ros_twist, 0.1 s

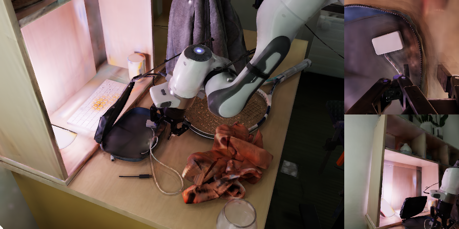R 730 -49 28, 29 -11 -95, -89 32 -31, 43. Camera 648 722 761, 5 -76 -65, -100 -7 0

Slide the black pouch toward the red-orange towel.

twist: {linear: {x: 0.000, y: 0.000, z: 0.000}, angular: {x: 0.00, y: 0.00, z: 0.00}}
gripper: {position: 0.043}
